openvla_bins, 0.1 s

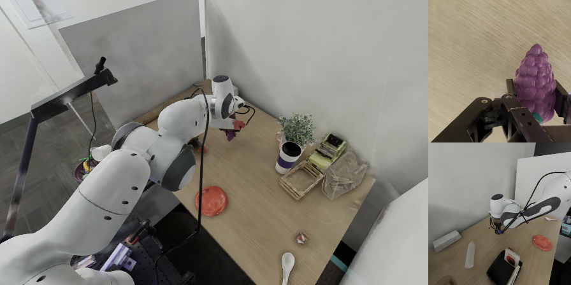R 90 -46 1073, 19 62 76, -95 -10 31, 40. Camera 868, 0 -62 -78

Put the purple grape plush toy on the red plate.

128 129 128 128 129 128 0
